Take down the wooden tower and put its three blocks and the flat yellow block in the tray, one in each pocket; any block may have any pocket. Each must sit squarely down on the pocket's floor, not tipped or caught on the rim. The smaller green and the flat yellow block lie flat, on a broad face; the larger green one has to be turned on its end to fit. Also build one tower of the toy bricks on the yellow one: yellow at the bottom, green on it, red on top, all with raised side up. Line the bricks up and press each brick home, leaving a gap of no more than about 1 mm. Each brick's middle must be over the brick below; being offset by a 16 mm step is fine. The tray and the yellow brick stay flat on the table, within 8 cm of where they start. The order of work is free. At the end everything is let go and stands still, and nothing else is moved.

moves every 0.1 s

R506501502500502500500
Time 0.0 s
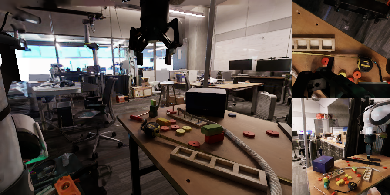C512 R503499348494600494417499556081e415413276

R511503503500504500500
R523509507501508499500
R533515510501511499500
R540520511501514499500
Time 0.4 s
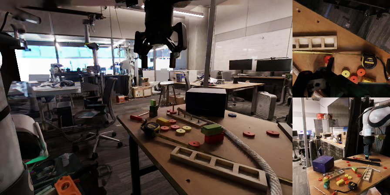C512 R506501349495600495420499560081e416413277

R543524512500515499500
R544526513500515499491
R544526514500516499491
R544527513501516499487
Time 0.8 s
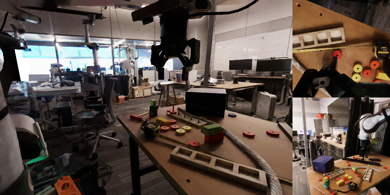C512 R517509352496600496428500570072e425410285

R543527513501516499494
R542527513501516499489
R542528514501516499494
R541528514501516500490
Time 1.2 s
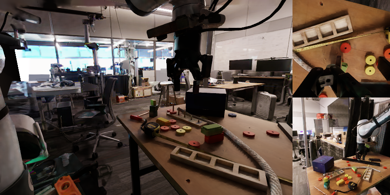C512 R529519355498600497440501580059e436409294

R541529514502516500494
R541530514502516500495
R541531513502516499500
R540532513501516499500
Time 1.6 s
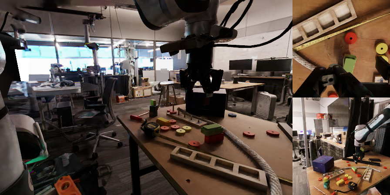C512 R537526357499600498450501587054e446410301

R537531512501515499500
R529524510501512500500
R525521509501510500500
R522517508501509500500
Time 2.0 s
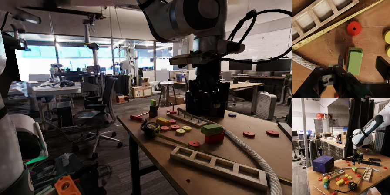C512 R545535360500600499460501592054e455412307

R520515507501508499500
R518513506502507499500
R515511505502506500500
R512507503501505500500
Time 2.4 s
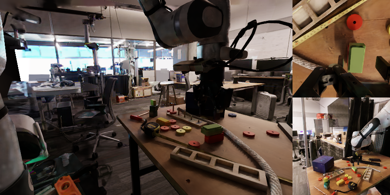C512 R549540361500600499465501594054e459414310

R511506503501504500500
R510506503501504500500
R510508503501504500500
R510509502501504500500
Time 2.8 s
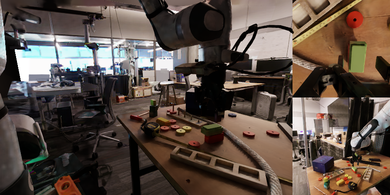C512 R550542362500600499467501594054e461415311

R509508502501503500500
R508505502
R507502502
R506500502
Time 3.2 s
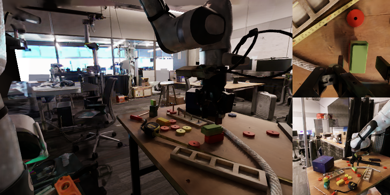C512 R551543362500600499467501595054e462416312

R506500502
R505500501
R505500501
R503501500
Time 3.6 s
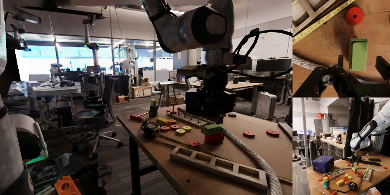C512 R552543362500600500469500595054e463416312

hold
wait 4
R500501501
R500503502
R501508504
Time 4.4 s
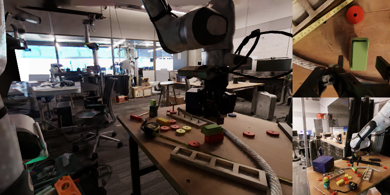C512 R553544362501600500469500595054e463416313

R501512504500499500500
R500512504
R500512504
R499511504
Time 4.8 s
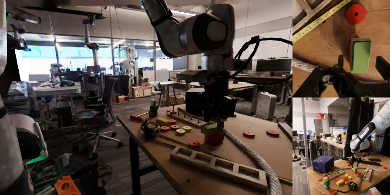C512 R553547362501600500470500595054e465417314

R499510504
R499509504
R498509504
R498509504
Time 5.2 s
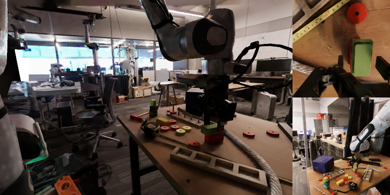C512 R554550362501600500470500595054e466418315

R498506504
R498504504
R497502504
R497500504
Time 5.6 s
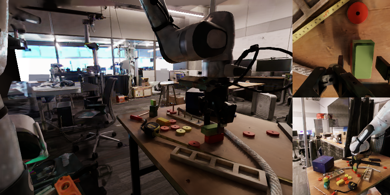C512 R554551362501600500470500595054e467419315

R497500504
R497500504
R498500503
R498500502
hold
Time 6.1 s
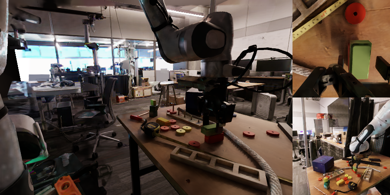C512 R553551363501600500469500595054e467419316

hold
hold
hold
R500500499500499499460
R500500499500499499460
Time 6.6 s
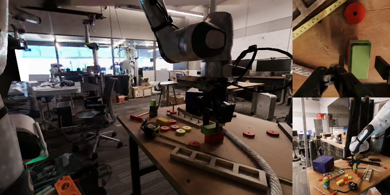C512 R553551364501600500469500595047e467419316

R500500499500499500460
R499500498500500500460
R499500498500500500466
R499500498500500500468
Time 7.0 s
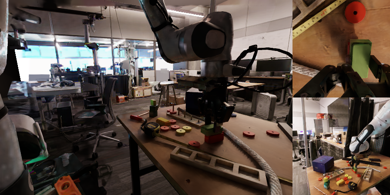C512 R553551364501600500468500595032e467419316

R499500498500500500468
R499500498500500500468
R499501498
R499500498
R499500498
R499500498
R498494499500503500490
R497488500500505500490
R493478505500513500490
R489469510500520500490
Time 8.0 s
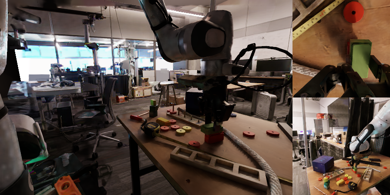C512 R553549364502600501473499596032e466418315

R481467517500525501490
R474468523499527501490
R469475526499528502490
R468482527498529502490
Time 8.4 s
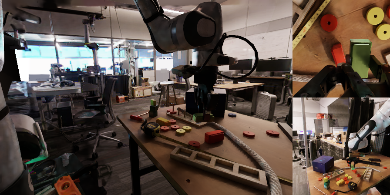C512 R547542372501600503498497600032e461416314

R468488527498529501490
R468492526498530501490
R469495526498529501490
R469497527497529501490
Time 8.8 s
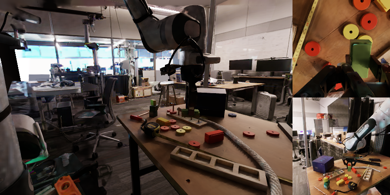C512 R539541381500600503525497597031e458415315

R470498527497529501490
R470500528497529500490
R471502527497529500490
R472505528497529500490
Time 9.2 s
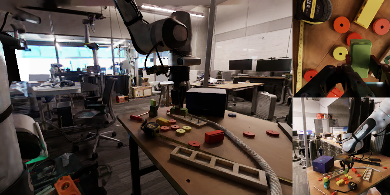C512 R529542390500600503551498586031e456415317

R474508528498529500490
R477511527498528500490
R484510521498522500490
R489511519498518499490
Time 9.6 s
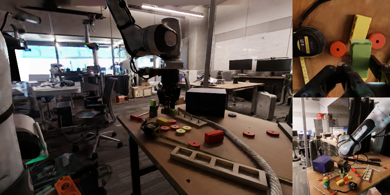C512 R522545396499600502570499572031e455416320

R492510517498516499490
R494510517499514499490
R495508517499512499490
R497507516499510499490
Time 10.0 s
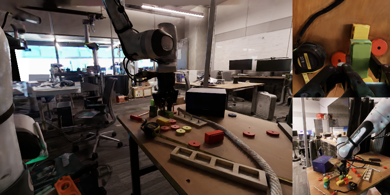C512 R519548399499600502578500563031e456417322

R498507514499508499490
R499507514499507499490
R500507513499506499490
R500507514499505499490
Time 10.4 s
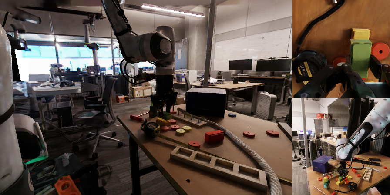C512 R517550400499600502580500559031e456417324

R500505513499504499490
R501503512499503499490
R502501511499503499490
R503500510499502499490
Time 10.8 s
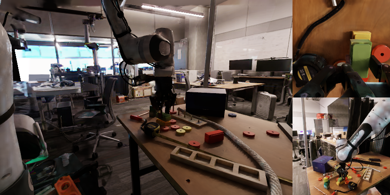C512 R516551401499600502581500558031e457418325

R504499510
R504499510
R503500508
R502501505
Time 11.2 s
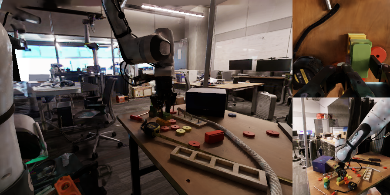C512 R517551403500600502582499557031e457418326

hold
hold
R499499497
R499498497
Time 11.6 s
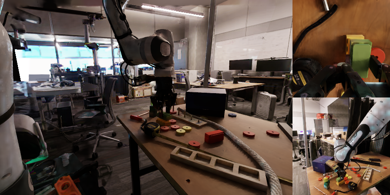C512 R518552404500600501582499557031e458419327

R499498497
R499498498
R499498498
R500498498
R500498498
R500498498
R499498499
R499499499
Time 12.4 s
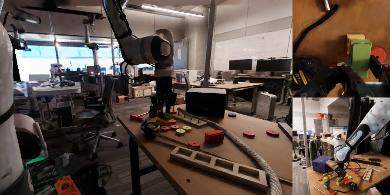C512 R517552404500600501582500557031e457419327

R498500499
R497502499
R496503500
R496504500
R496505500
R496505500
R496505500
R496505500
R496505500
R496505500
R498504500
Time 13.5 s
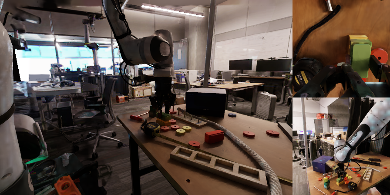C512 R516552403499600500582500557031e457419327

R500503501
R501502502
R502501502
R502501502
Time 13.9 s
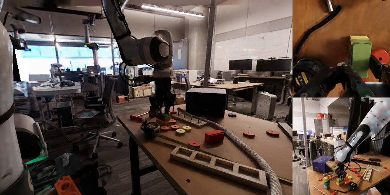C512 R516552403500600501582500557031e457419327

hold
hold
R501501500
R501502500
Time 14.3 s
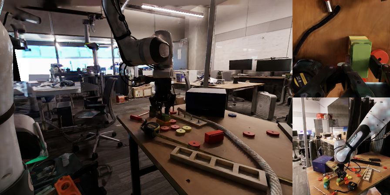C512 R516553404500600501582499557031e457419327

R501503500
R501503500
R500503500
hold
